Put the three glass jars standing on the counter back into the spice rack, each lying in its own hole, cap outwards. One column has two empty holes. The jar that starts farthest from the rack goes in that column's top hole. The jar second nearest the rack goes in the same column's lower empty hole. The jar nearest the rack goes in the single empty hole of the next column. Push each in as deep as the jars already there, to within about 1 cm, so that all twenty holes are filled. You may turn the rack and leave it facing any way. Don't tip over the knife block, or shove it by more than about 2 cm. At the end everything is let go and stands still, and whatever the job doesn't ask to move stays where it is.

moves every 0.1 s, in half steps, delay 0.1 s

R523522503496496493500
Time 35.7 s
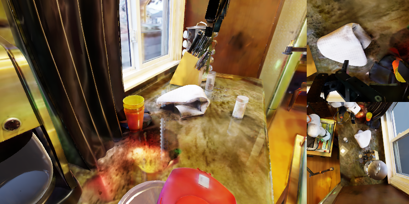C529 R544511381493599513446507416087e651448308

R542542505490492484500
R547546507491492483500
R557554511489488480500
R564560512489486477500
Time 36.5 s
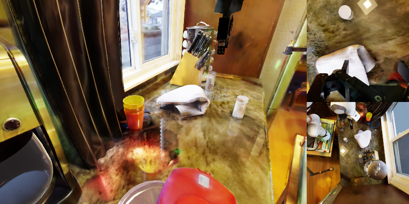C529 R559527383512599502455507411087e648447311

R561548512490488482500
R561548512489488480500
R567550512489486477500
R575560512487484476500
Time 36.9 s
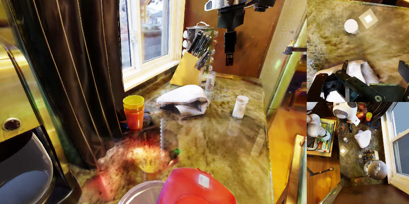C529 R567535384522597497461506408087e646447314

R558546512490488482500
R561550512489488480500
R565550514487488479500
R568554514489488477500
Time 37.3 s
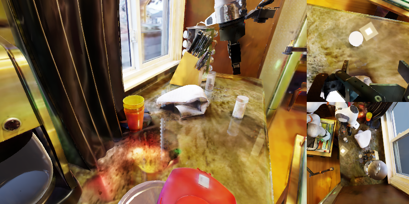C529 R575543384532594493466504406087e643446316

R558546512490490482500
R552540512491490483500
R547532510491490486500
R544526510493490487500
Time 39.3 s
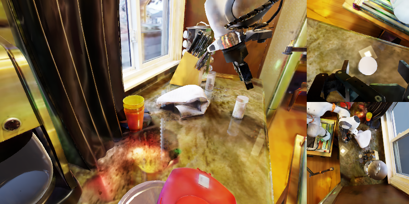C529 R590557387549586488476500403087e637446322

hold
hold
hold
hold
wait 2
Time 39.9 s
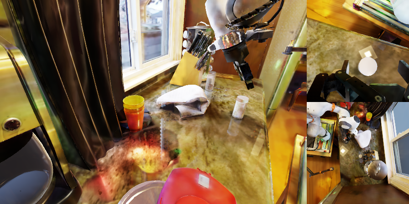C529 R590556387549587488476500403087e638446322

hold
hold
hold
R499522501499500499486
R500544503499500499486
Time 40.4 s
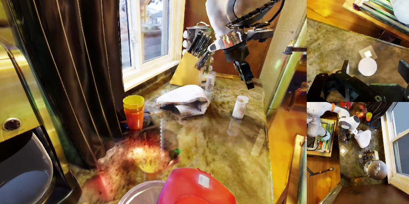C529 R590557387549587488476500403085e637446322

R499568504499500499481
R496586507500500500491
R494584509500502500493
R494576509
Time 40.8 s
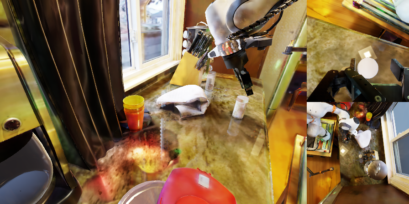C529 R591565386549586488478499403066e635446324

R493562510
R493552510
R493540510503504500500
R493532510504506499500
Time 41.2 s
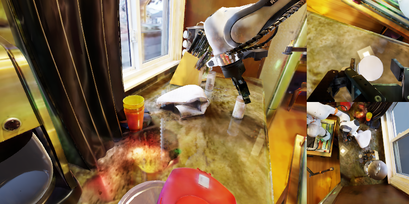C529 R591572386549586487478498402066e632446327

R493524510504506499491
R494518509506506500491
R494514509506506500487
R493512507504506501495
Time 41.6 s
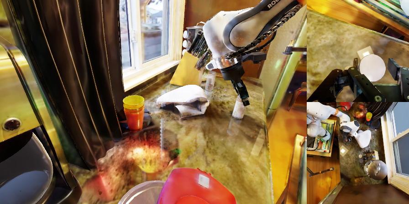C529 R591574386549586487478498402056e631446328

R493512507504506501500
R493512507504506501500
R494512506
R496508504
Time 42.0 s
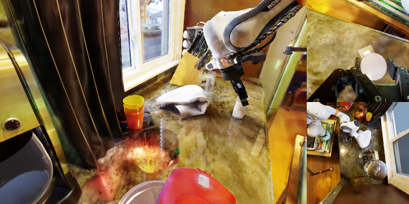C529 R590575387548587488477499403051e630447329

R497506503
hold
hold
hold
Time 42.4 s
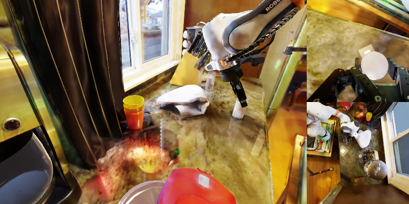C529 R590576387548587488476500403051e630447329

R500496503500500500460
R500496503500500500460
R500496503500500500460
R499496501499498499460
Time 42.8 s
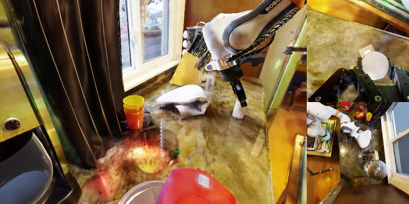C529 R590576387548587488476500403044e630447329

R499496501499498499460
R499496501499498499460
hold
hold
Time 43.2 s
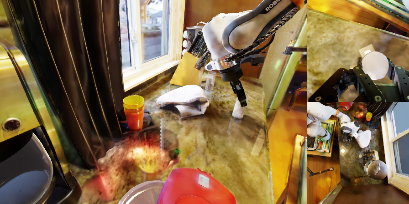C529 R590576388548587488476500403044e630447329

hold
hold
R501472496
R500444497
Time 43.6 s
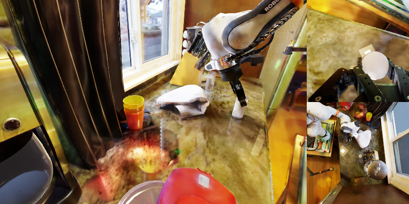C529 R590575388549586487476500403044e630447329

R493412518507500504490
R486388537517500511490
R482400558527500515490
R483422574533500518490
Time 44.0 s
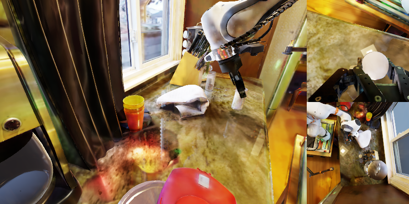C529 R587563393547588493476505403044e633446327

R489452568531502517490
R486468574534504520490
R482476581535506521490
R482478572534506520490
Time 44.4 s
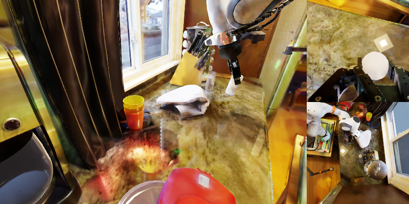C529 R585556405540591507475518405044e637446323

R483472574534506520490
R482464575537506522490
R483464568534504520490
R483454576538506524490
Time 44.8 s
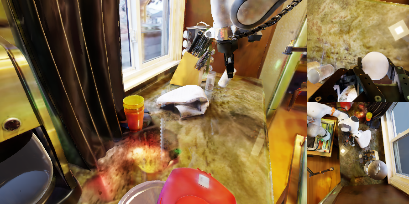C529 R583552417533592521472531409044e638446322

R482446586543506525490
R482436595547506529490
R482428598550506529490
R484420596550504529490
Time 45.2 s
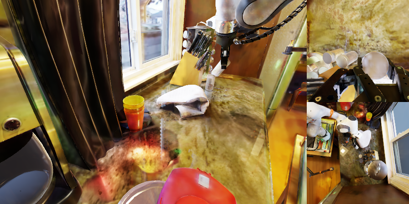C529 R580543432524588540466547418044e639446320

R484416593550504529490
R486410591548504531490
R486404591548504531490
R489396588548504531490
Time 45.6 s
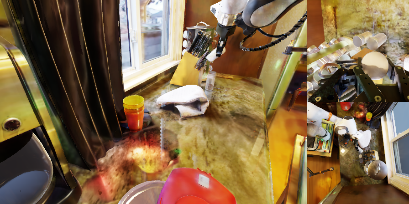C529 R579531447515578561459561432044e640446319

R489390588548504531490
R488392581545504528490
R485396578543502528490
R479430550530500521490
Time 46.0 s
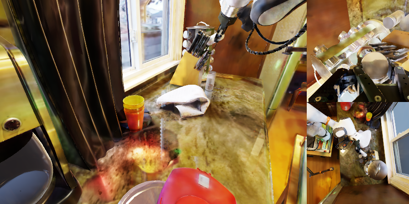C529 R579515460508563577450570449044e640446319

R485456533518500515490
R489480520509500511490
R486496509503498508490
R483500503501498507490
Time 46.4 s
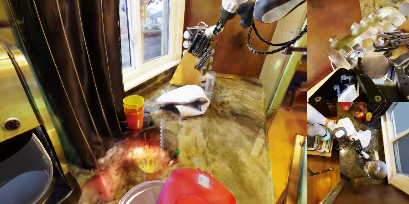C529 R579510464507557582447571454044e639446319

R483500500501496507490
R487500499500498506490
R493500499
hold
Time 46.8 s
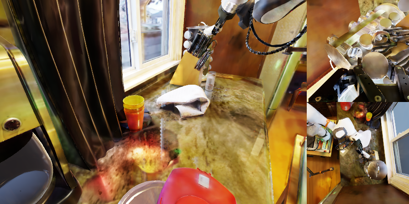C529 R578510464505557582446570454044e639446319

hold
hold
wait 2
R503478489
R507456482
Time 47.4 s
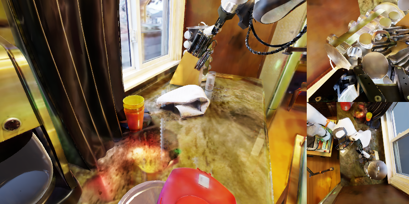C529 R577510464504557582445570454044e639446319

R515444479494500509490
R524440476489500517490
R532460484483500526490
R537482494478498531490
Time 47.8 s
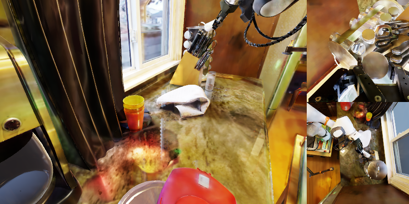C529 R579502463500560580438563453044e641446317

R535502501475498537490
R533514504472496540490
R527518504472496540490
R523518503472496540490
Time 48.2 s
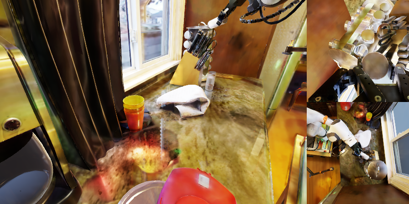C529 R584501466488568572426542448044e647446318

R520516503473494541490
R518514504473494541490
R517512506473494541490
R516512504473494541490
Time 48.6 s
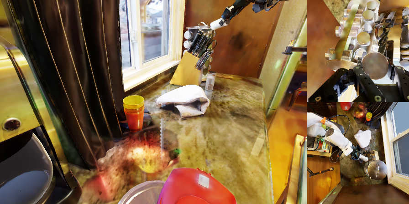C529 R589502469473572564418518445044e652447321

R506512497479492530490
R503512492480492526490
R499512490482490524490
R499512490480490526490
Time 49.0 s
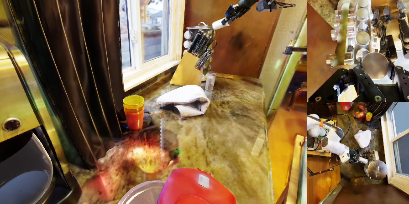C529 R592503471462572559416501446044e657448325

R497512489483490520490
R497512489483490520490
R496512490483490523490
R494512489485488521490
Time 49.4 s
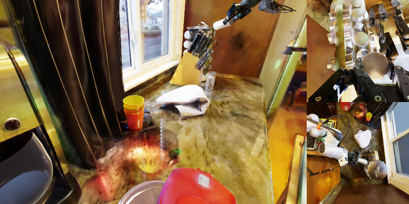C529 R594503472455571555416488447044e660449327

R493510487487488516490
R487510485492488509490
R483508483494488506490
R482510482494488503490
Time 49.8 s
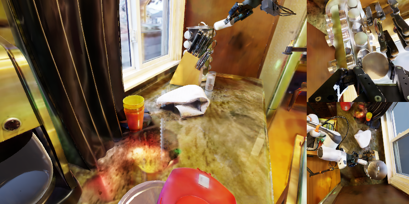C529 R595503473452570553417482447044e662450328

R483510483494488503490
R489508486496490501490
R494504492497494503490
R497502494
